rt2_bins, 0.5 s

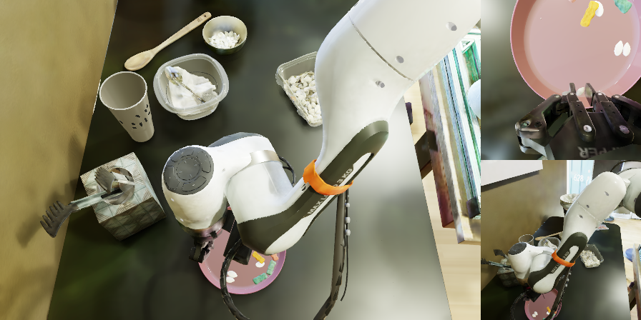R 619 331 15, -2 0 -100, 23 97 0, 23. Camera 537 537 817, 4 -45 -89, -100 -8 0

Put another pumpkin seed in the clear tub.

0 128 128 128 128 128 128 191
